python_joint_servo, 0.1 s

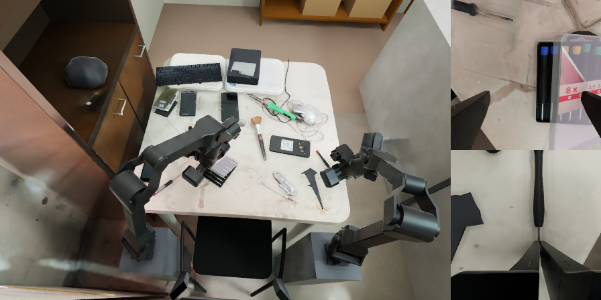R joints -17 89 43 -29 -15 -43, 290 -353 14, 32 18 -93, 47 -88 -1, 0. L joints -40 106 81 -72 -8 -97, 253 124 80, 0 17 -99, 83 -55 -9, 86. Camera -116 45 866, 50 1 -87, 3 -100 0
right.servo_j([-0.304, 1.551, 0.757, -0.512, -0.268, -0.751])
right.gripper.move(0.000)
left.servo_j([-0.700, 1.842, 1.422, -1.259, -0.132, -1.692])
left.gripper.move(0.086)

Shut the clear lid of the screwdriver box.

right.servo_j([-0.299, 1.557, 0.757, -0.513, -0.263, -0.755])
left.servo_j([-0.702, 1.850, 1.351, -1.213, -0.129, -1.703])
